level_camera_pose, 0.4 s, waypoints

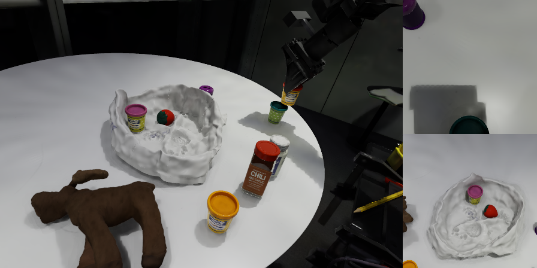R 279 229 592, -41 84 36, 69 2 73, 47. Camera 348, 7 57 82, 99 -13 0
R570557398459584536569502573047

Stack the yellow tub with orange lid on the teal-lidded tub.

R567560401458582538567500574031
